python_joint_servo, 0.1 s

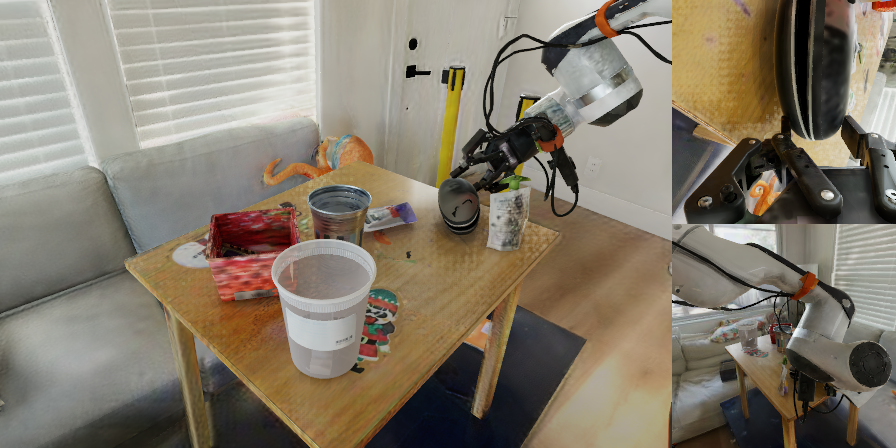R joints -32 7 -5 -122 64 120 -23, 568 -203 52, 57 55 -61, 50 36 79, 51. Camera 328 590 435, 49 -70 -52, -82 -57 0
arm.servo_j([-0.552, 0.114, -0.080, -2.137, 1.115, 2.088, -0.395])
arm.gripper.move(0.051)

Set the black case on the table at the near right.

arm.servo_j([-0.548, 0.108, -0.081, -2.140, 1.115, 2.087, -0.387])
arm.gripper.move(0.013)
